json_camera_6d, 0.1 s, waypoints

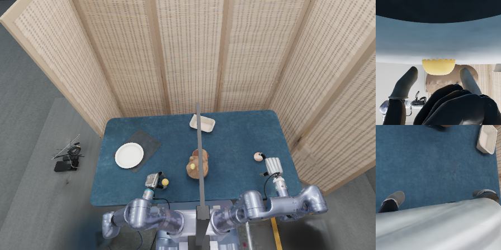R 431 233 1263, -47 9 88, 2 -99 12, 102, tips -9 66 143, -14 158 146, -23 84 86, -35 87 69, -52 89 61. L -157 379 1443, 90 7 43, -20 -81 55, 59, tips 31 90 125, 48 139 139, 41 86 80, 48 89 59, 62 90 47. Camera 1427, -3 -56 -83
{"right": {"position": [0.431, 0.233, 1.263], "rotation": [-0.880, -0.072, -0.469, 0.020, -0.993, 0.116], "gripper": 0.102, "thumb": [-0.009, 0.066, 0.143], "index": [-0.014, 0.158, 0.146], "middle": [-0.023, 0.084, 0.086], "ring": [-0.035, 0.087, 0.069], "little": [-0.052, 0.089, 0.061]}, "left": {"position": [-0.157, 0.379, 1.443], "rotation": [-0.388, 0.579, 0.717, -0.201, -0.813, 0.547], "gripper": 0.059, "thumb": [0.031, 0.090, 0.125], "index": [0.048, 0.139, 0.139], "middle": [0.041, 0.086, 0.080], "ring": [0.048, 0.089, 0.059], "little": [0.062, 0.090, 0.047]}}

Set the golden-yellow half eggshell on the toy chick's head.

{"right": {"position": [0.431, 0.233, 1.263], "rotation": [-0.880, -0.072, -0.469, 0.020, -0.993, 0.116], "gripper": 0.102, "thumb": [-0.009, 0.066, 0.143], "index": [-0.014, 0.158, 0.146], "middle": [-0.023, 0.084, 0.086], "ring": [-0.035, 0.087, 0.069], "little": [-0.052, 0.089, 0.061]}, "left": {"position": [-0.155, 0.383, 1.449], "rotation": [-0.389, 0.577, 0.718, -0.199, -0.814, 0.546], "gripper": 0.066, "thumb": [0.030, 0.091, 0.125], "index": [0.048, 0.138, 0.139], "middle": [0.041, 0.086, 0.080], "ring": [0.048, 0.089, 0.059], "little": [0.062, 0.090, 0.047]}}
